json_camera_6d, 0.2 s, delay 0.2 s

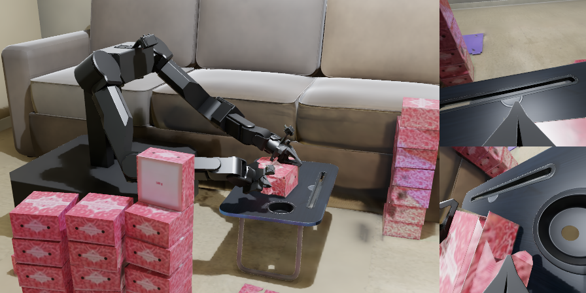R 167 136 1731, 73 36 58, -6 88 -47, 0. L 290 62 1841, 77 56 -31, -53 29 -80, 0. Camera 1029, 0 -94 -34
{"right": {"position": [0.167, 0.136, 1.731], "rotation": [0.681, -0.308, -0.665, -0.063, 0.879, -0.472], "gripper": 0.000}, "left": {"position": [0.290, 0.062, 1.841], "rotation": [0.355, -0.777, -0.520, -0.528, 0.293, -0.797], "gripper": 0.000}}

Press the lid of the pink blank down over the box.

{"right": {"position": [0.195, 0.124, 1.713], "rotation": [0.683, -0.311, -0.661, -0.071, 0.872, -0.484], "gripper": 0.000}, "left": {"position": [0.291, 0.064, 1.843], "rotation": [0.360, -0.773, -0.522, -0.525, 0.295, -0.798], "gripper": 0.000}}
